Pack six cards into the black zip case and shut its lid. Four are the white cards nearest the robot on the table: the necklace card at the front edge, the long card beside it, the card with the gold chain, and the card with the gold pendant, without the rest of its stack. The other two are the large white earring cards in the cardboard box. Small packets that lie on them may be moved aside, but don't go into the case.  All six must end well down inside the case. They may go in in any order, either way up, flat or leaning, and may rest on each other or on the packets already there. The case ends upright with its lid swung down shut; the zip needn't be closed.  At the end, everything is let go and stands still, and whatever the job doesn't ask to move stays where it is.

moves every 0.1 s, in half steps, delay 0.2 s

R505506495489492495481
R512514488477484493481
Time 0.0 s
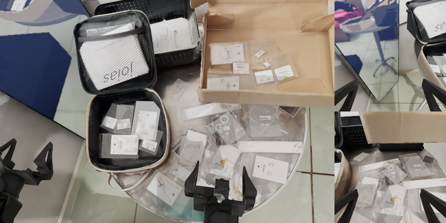C571 R509663270513539591599500486099e505657149 L392662287510538592599501488099e367658169

R525508488474482488490
R527498494478482485500
R518494497478480489500
R520498495476480489500
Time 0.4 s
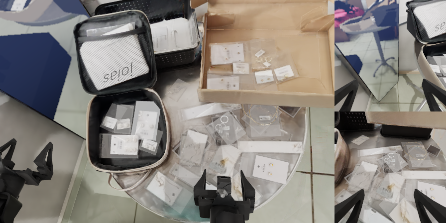C571 R511669266505557582600493499080e513655149 L392662287510538592599501488099e367658169

R523500495476480487500
R525504494476480487500
R525508494474480490500
R527514494472480488500
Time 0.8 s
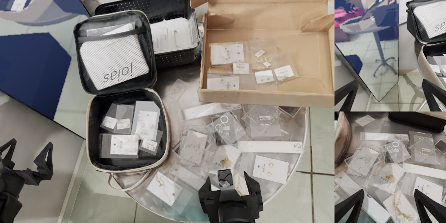C571 R513670263497571570598488516080e524651153 L392662287510538592599501488099e367658169

R528512496474480488500
R525512494472482490500
R527514492472482488500
R525514494472480488500
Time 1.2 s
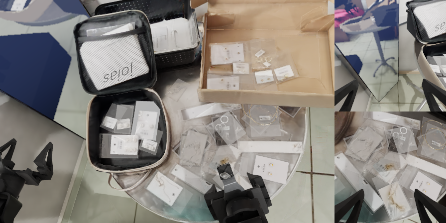C571 R516673260493585553593487533080e533646159 L392662287510538592599501488099e367658169

R527514494472482488500
R529514494472482490500
R527516492472482490500e555452543
R531518492472482488500e557444544
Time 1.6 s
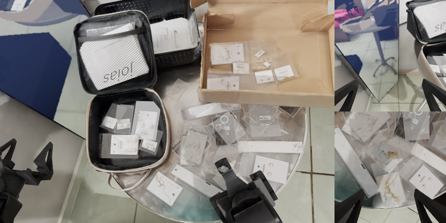C571 R518676257492594533586490550080e541640166 L392662287510538592599501488099e367658169

R535516491469480484500
R527518494470482488500
R520520497473484492500e530454554
R523520495474486490500e534448554
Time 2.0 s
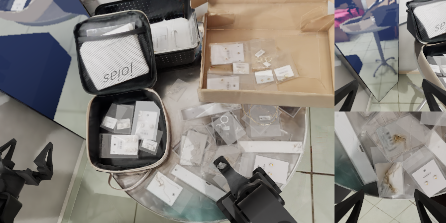C571 R522680254496599512577495564080e549632174 L392662287510538592599501488099e367658169

R532510497484490488500
R518510501495498497500
R508514501
R510518499e522468513
